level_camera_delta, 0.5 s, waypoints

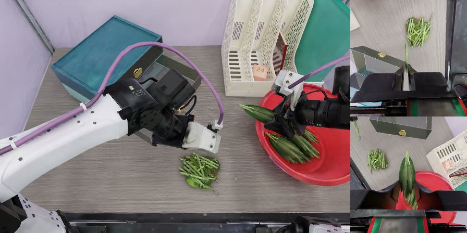R 247 512 289, -63 63 46, 51 -12 85, 43. L -10 542 244, 42 90 6, -28 19 -94, 6. Camera 707, -1 86 50, 100 2 0

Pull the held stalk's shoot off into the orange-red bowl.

R568492503483533497493 L522543462486516504496
